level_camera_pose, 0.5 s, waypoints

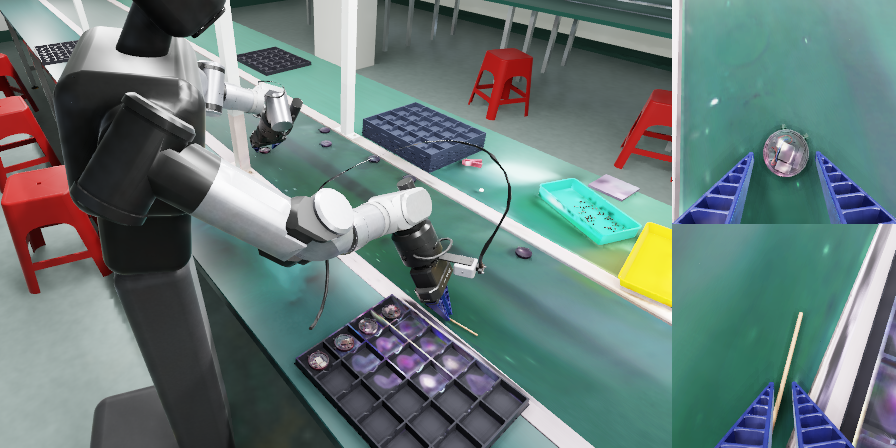R 253 778 703, 49 84 -24, -44 0 -90, 18. L -257 777 1497, -31 74 59, 89 0 46, 58. Camera 788, 0 60 80, 100 0 0
R563694426549584476456500410018 L436694624469574559589500546058

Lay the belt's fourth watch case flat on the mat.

R563695426549584476457500410000 L436695625469574559589500547029
